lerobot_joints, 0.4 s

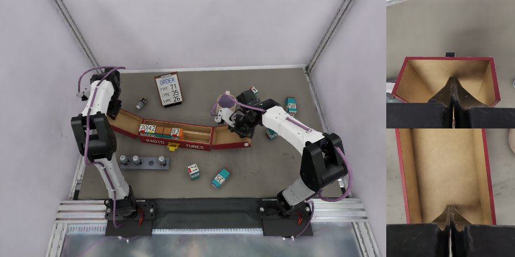R joints 26 91 68 -50 -13 -47, 286 -153 103, 14 34 -93, 96 -27 5, 0. L joints 7 115 101 -71 -30 -70, 384 410 119, 0 51 -86, 98 -18 -10, 0. Camera -157 10 965, 49 4 -87, 0 -100 -5
{"right_j1.pos": 25.9, "right_j2.pos": 90.7, "right_j3.pos": 68.0, "right_j4.pos": -50.1, "right_j5.pos": -12.9, "right_j6.pos": -47.5, "right_grip.pos": 0, "left_j1.pos": 7.5, "left_j2.pos": 115.2, "left_j3.pos": 100.8, "left_j4.pos": -70.9, "left_j5.pos": -29.9, "left_j6.pos": -70.1, "left_grip.pos": 0}

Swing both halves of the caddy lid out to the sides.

{"right_j1.pos": 24.9, "right_j2.pos": 94.9, "right_j3.pos": 64.4, "right_j4.pos": -48.1, "right_j5.pos": -11.8, "right_j6.pos": -46.6, "right_grip.pos": 0, "left_j1.pos": 10.0, "left_j2.pos": 124.8, "left_j3.pos": 102.8, "left_j4.pos": -70.9, "left_j5.pos": -29.3, "left_j6.pos": -73.3, "left_grip.pos": 0}
